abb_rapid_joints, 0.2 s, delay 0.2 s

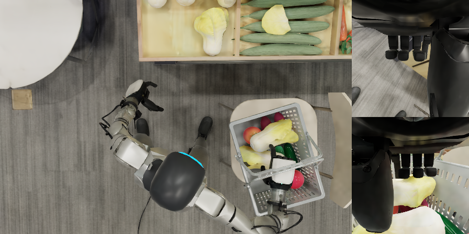R joints 1 -74 39 45 -42 -43 -64, 190 -307 347, 12 59 -80, 88 31 36, 88, tips -60 57 186, -64 159 191, -53 90 120, -71 98 115, -89 105 108. L joints -5 22 -19 63 -4 -17 5, 154 192 154, 36 -70 -61, -59 -68 43, 107, tips -27 -42 191, -29 -165 198, -30 -90 129, -51 -94 125, -70 -101 123. Camera 232 105 1731, -7 -2 -100, 54 -84 -2
T_ROB_R: MoveAbsJ [1.0,-74.5,38.7,44.6,-42.1,-42.8,-64.0], vmax, fine, tool0;
T_ROB_R: g_MoveTo 88.3;
T_ROB_R: Set_thumb [-60.3,56.7,185.6];
T_ROB_R: Set_index [-63.9,159.3,191.2];
T_ROB_R: Set_middle [-52.9,90.1,120.1];
T_ROB_R: Set_ring [-70.8,98.0,114.8];
T_ROB_R: Set_little [-89.0,104.6,107.7];
T_ROB_L: MoveAbsJ [-5.1,21.8,-18.8,63.0,-4.3,-17.3,5.4], vmax, fine, tool0;
T_ROB_L: g_MoveTo 107.0;
T_ROB_L: Set_thumb [-27.3,-42.0,190.8];
T_ROB_L: Set_index [-29.5,-165.4,198.3];
T_ROB_L: Set_middle [-30.1,-90.0,129.1];
T_ROB_L: Set_ring [-50.9,-94.0,124.6];
T_ROB_L: Set_little [-69.7,-100.6,123.0];

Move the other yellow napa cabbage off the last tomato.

T_ROB_R: MoveAbsJ [-1.1,-73.6,38.8,45.2,-42.3,-43.8,-63.2], vmax, fine, tool0;
T_ROB_R: g_MoveTo 96.4;
T_ROB_R: Set_thumb [-60.3,57.0,185.6];
T_ROB_R: Set_index [-64.0,159.0,191.2];
